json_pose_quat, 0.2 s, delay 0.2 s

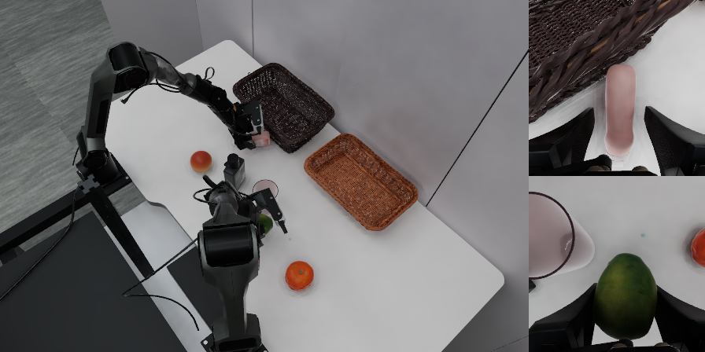R 219 -103 73, 32 -11 -94, -28 -96 1, 58. L 409 152 39, 37 -26 -89, -55 -84 1, 61. Camera -82 -496 1119, 34 40 -85, 76 -65 0
{"right": {"position": [0.219, -0.103, 0.073], "rotation": [0.031, 0.975, -0.140, 0.167], "gripper": 0.058}, "left": {"position": [0.409, 0.152, 0.039], "rotation": [0.073, 0.932, -0.278, 0.219], "gripper": 0.061}}

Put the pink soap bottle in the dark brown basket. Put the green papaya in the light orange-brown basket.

{"right": {"rotation": [0.030, 0.976, -0.140, 0.167], "gripper": 0.017}, "left": {"position": [0.415, 0.150, 0.028], "rotation": [0.070, 0.933, -0.277, 0.219], "gripper": 0.062}}
